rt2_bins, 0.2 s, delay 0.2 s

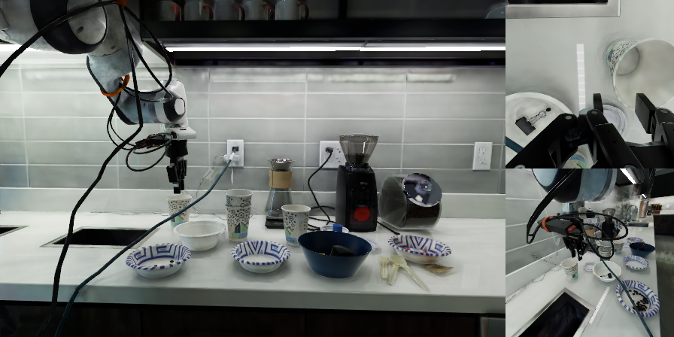R 511 507 153, 7 7 -100, 55 83 10, 38. Camera 255 -408 319, 51 85 -10, 86 -51 1

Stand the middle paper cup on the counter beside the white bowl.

0 145 99 134 128 127 128 145
